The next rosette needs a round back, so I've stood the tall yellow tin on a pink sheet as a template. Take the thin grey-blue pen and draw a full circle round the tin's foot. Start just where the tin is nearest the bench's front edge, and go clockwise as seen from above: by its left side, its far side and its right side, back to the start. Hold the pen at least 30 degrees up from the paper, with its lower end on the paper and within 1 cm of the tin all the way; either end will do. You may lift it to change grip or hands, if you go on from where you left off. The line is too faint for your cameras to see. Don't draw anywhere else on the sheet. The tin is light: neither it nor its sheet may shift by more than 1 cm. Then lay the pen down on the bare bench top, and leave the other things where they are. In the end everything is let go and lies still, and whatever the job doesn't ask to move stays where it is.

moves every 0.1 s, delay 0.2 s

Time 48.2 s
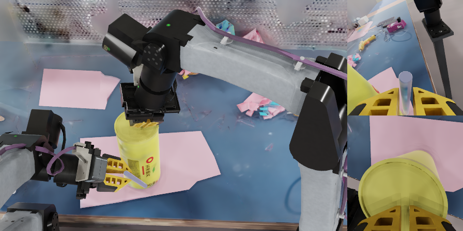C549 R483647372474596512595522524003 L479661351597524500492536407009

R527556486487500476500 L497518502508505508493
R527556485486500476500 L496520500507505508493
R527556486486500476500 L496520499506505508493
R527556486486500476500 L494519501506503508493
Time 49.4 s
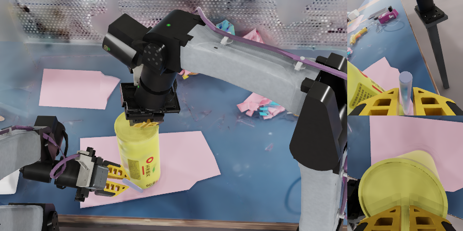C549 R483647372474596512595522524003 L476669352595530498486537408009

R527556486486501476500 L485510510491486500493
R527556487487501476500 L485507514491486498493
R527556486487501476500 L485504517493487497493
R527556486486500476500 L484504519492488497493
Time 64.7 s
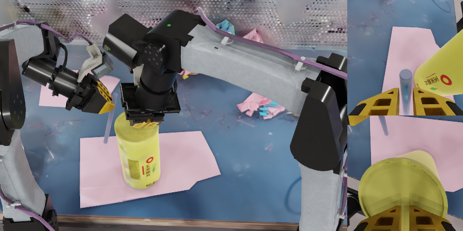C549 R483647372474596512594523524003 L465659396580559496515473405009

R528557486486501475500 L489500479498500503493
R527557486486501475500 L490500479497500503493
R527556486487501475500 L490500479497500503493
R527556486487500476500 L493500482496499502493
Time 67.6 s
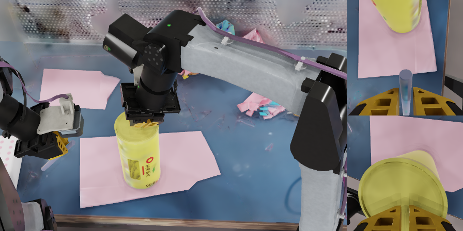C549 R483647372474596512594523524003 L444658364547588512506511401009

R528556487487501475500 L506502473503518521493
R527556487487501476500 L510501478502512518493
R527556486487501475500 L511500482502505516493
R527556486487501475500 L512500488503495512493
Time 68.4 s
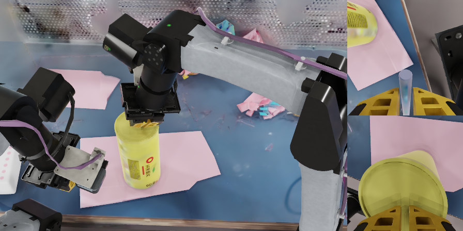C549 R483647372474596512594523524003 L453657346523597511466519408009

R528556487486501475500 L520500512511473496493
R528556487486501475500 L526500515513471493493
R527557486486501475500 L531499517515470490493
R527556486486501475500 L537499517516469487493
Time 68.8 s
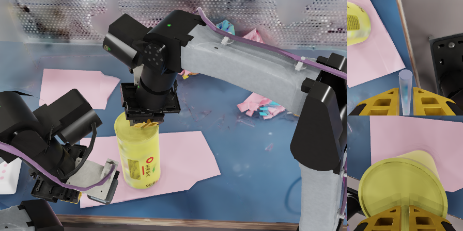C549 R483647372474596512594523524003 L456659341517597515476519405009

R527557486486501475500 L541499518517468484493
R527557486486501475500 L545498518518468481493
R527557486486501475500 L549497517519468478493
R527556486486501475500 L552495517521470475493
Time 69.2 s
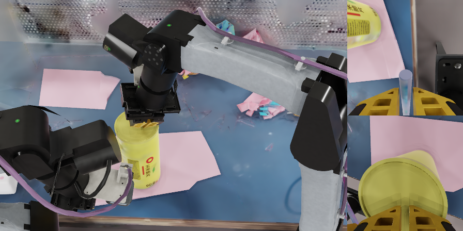C549 R483647372474596512594523524003 L462661341517595528494529404009

R527556486486500475500 L554493516522471473493
R527557485486500475500 L555491517523473472493
R527557485486501475500 L556488516524474471493
R527557486486501475500 L557486517525476470493
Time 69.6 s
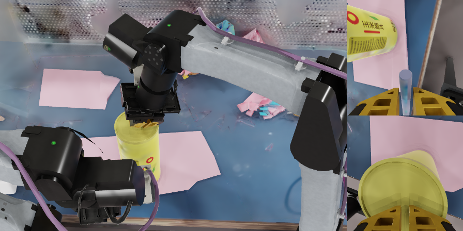C549 R483647372474596512594523524003 L472663342518587546516543411009

R527556486487501475500 L557484517525478470493
R527556486487501475500 L559481518525479469493
R527556486487501476500 L560477518525480468493
R528556487487501475500 L563474520525480468493
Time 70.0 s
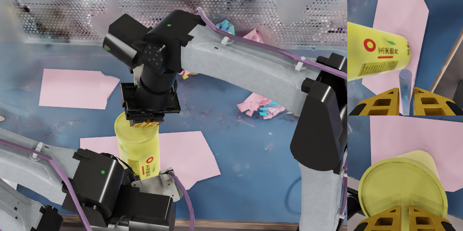C549 R483647372474596512594523524003 L483665346516573566537558427009

R527556487487501475500 L562475522525480469493
R527556487487501475500 L558477528525480471493
R527556487487501475500 L553480533526479473493
R528556487487501475500 L546484538526480477493
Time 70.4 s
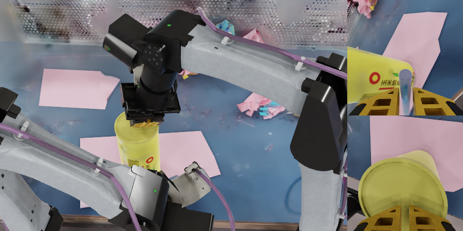C549 R483647372474596512594523524003 L497664351514556582557563447009

R527556487487501475500 L542486541526480479493
R527556487487501475500 L531487531522486482493
R527556487487501475500 L524489533522488487493
R528556487487501475500 L517491534522489493493
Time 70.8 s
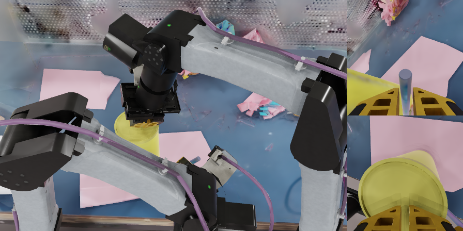C549 R483647372474596512594523524003 L508664362500540592573562473009

R528556487487501475500 L516493537521488496493
R528556487487501475500 L511494533520491500493
R527556487486501475500 L507493526518494502493
R527556487486501475500 L506493521516497503493
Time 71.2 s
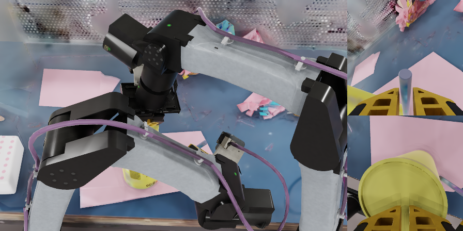C549 R483647372474596512594523524003 L511665372488529595578562491009

R527556486487501475500 L507493519514498503493
R528558486486501475500 L508494516513499502493
R528557486486501475500 L509494514512500502493
R527556487487501475500 L510496512512500502493
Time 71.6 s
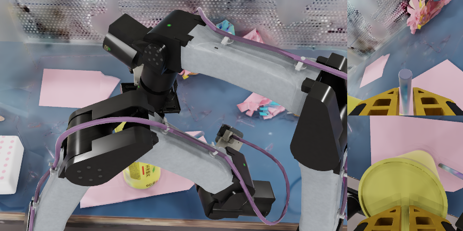C549 R483647372474596512594523524003 L510666378480521596575566501009

R527556486487500475500 L510496510511501502493
R527556486486501476500 L509496508509501498493
R527556487487501475500 L507496506507501494493
R527556486487501475500 L507496505507502492493
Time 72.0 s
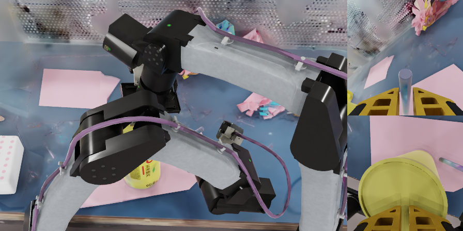C549 R483647372474596512594523524003 L510666381476518595573568506009

R527556486487501475500 L508496504506501490493
R527556487487501475500 L508495503506501490493
R528556487487501475500 L509493503506501490493
R528556487487501475500 L509493503506501490493
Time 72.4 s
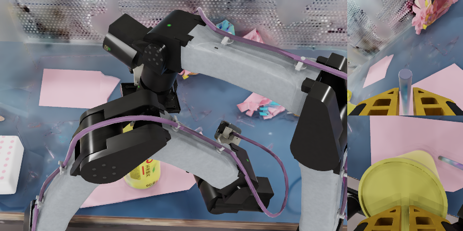C549 R483647372474596512594523524003 L509667382476518595574567506009

R528556487487501475500 L509492503506501490493
R527556487487501475500 L508492504506501490493
R527556487487501475500 L508492504506501490493
R527556487487501475500 L506493503505501491493
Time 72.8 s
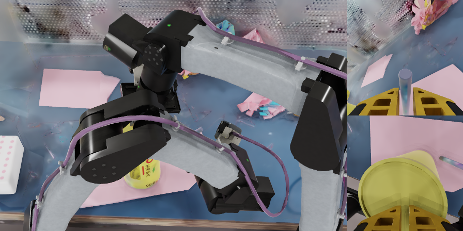C549 R483647372474596512594523524003 L510667382476519595576565506009

R528556487487501475500 L505495502504501494493
R528556487487501475500 L503497502504501497493
R528556487486501475500 L502498502503501499493
R527556487487501475500
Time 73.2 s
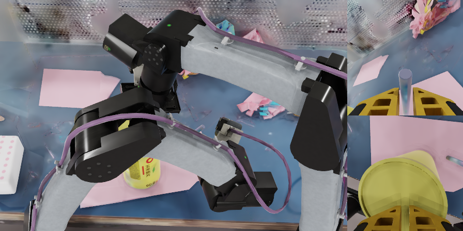C549 R483647372474596512594523524003 L511666383478518596582557508009

R527556486487501475500 L500499501500500500493
R527556486486501475500
R528556487487501475500
R527556487487501475500
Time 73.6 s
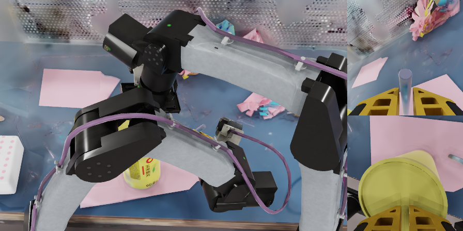C549 R483647372474596512594523524003 L511666383478517596582556509009

R527556486487501475500
R527556487487501476500
R528556487487501475500
R528556487487501475500
R527556487487501476500
R527556487487501475500 L496505500498499500493
R527556487487501475500 L492509500497499501493
R527556486487501475500 L487514500496498503493
R527556487486501475500 L484518499495498504493
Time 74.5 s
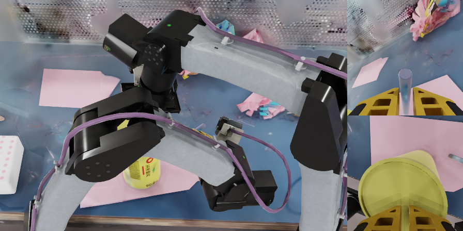C549 R483647372474596512594523524003 L511666383478517596582556509009

R527556487487501475500 L484519499494498504493
R528556487487501475500 L484519498493498503493
R528557486486501475500 L488519495493498502493
R527556487487501475500 L492519493493499501493
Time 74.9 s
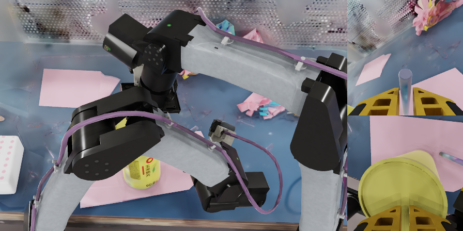C549 R483647372474596512594523524003 L507669383476518595579560509009

R527556487487501475500 L498522490491500499493
R527556486487501475500 L502526486490501498493
R527556487487501475500 L508523485488503496493
R527556487487501475500 L512523482485505494493
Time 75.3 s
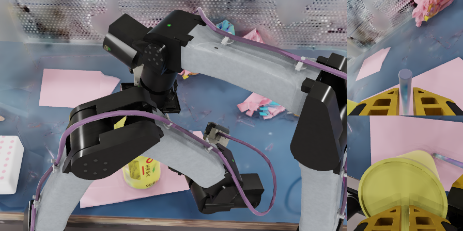C549 R483647372474596512594523524003 L504672383474522594579562507009

R528556487487501475500 L513522479482507493493
R528556487487501475500 L513521478481508493493
R528556487487501476500 L512521477481509495493
R527556487487501475500 L510522476481510497493
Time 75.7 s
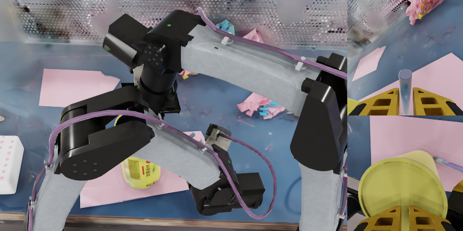C549 R483647372474596512594523524003 L506672381479528594579561500009

R527556487486501475500 L508522475482511498493
R527556487487501475500 L507521474483512498493
R528556487486501475500 L504521473484513499493
R528557486486501475500 L503521473485514501493
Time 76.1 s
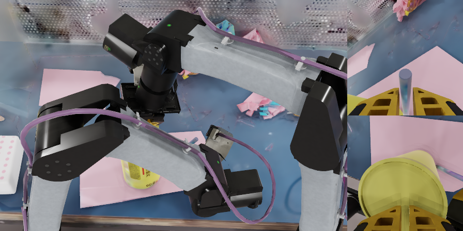C549 R483647372474596512594523524003 L507671377488538592581557487009

R527556486486501475500 L500521473485515502493
R527556486487501475500 L499520474486516503493
R527556486487501475500 L496520474487517504493
R527556486486501475500 L494520474488518506493
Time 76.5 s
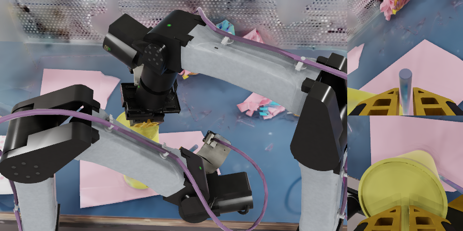C549 R483647372474596512594523524003 L507671371499544590580554474009

R527556487487501475500 L492520474490518507493
R527556487487501475500 L490520475491517508493
R527557486486501475500 L488520476493517510493
R527556487487501475500 L487519478494517510493
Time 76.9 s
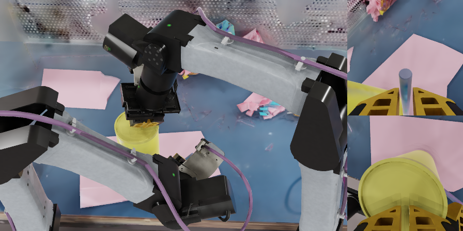C549 R483647372474596512594523524003 L505671366513549586576551460009

R527556487487501475500 L485519479496517511493
R527556487487501475500 L484518481497517511493
R527556487487501475500 L483518483499517511493
R527556487487501475500 L483517484500516511493
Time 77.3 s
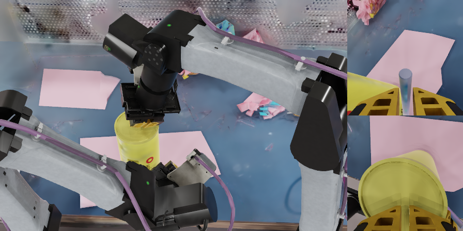C549 R483647372474596512594523524003 L501671360524551583568552449009

R527556487487501475500 L482517486501516511493
R527556487487501476500 L482517488502515511493
R528556487487501476500 L483517490502513511493
R528556487487501475500 L484516492502512511493
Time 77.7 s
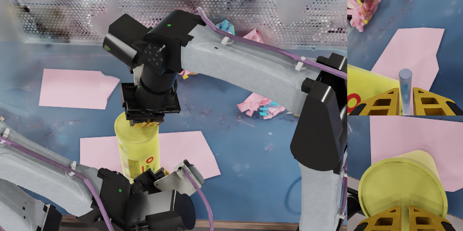C549 R483647372474596512594523524003 L497672356534550579559554440009

R527556487487501475500 L489513495502508509493
R527556487487501475500 L492509497502506506493
R527556487487501475500 L496500497502503505493
R527556487487501475500 L496492497502501503493
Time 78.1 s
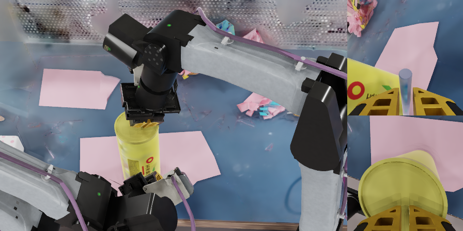C549 R483647372474596512594523524003 L494672355540550577552557436009

R527556487487501475500 L495485494502500503493
R527556487487501475500 L496479490
R528556487487501475500 L500482491
R528556487487501475500 L500490495
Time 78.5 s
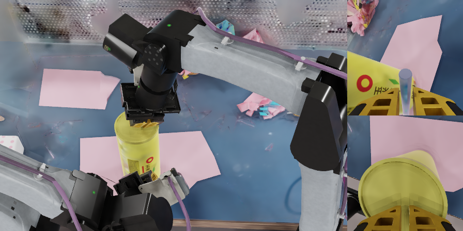C549 R483647372474596512594523524003 L491670354538550578548561437009

R527556487487501475500 L500497498
R527556487487501475500 L503498497
R527556487487501475500 L505497497
R528556487487501475500 L505497497
